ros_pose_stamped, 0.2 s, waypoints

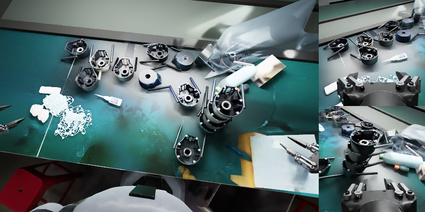R 321 -497 267, 62 48 -62, 70 -70 17, 39. L 302 569 260, 71 -40 -58, -49 -87 -1, 90. Camera 187 -30 867, 34 4 -94, 13 -99 0
right_pose: {position: {x: 0.3207, y: -0.4965, z: 0.2668}, orientation: {x: -0.817, y: -0.377, z: -0.425, w: 0.095}}
right_gripper: {position: 0.0391}
left_pose: {position: {x: 0.3016, y: 0.5693, z: 0.2603}, orientation: {x: 0.859, y: -0.230, z: 0.444, w: 0.111}}
left_gripper: {position: 0.0898}

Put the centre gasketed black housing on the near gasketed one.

right_pose: {position: {x: 0.3375, y: -0.4312, z: 0.2683}, orientation: {x: -0.767, y: -0.502, z: -0.392, w: 0.079}}
right_gripper: {position: 0.0300}
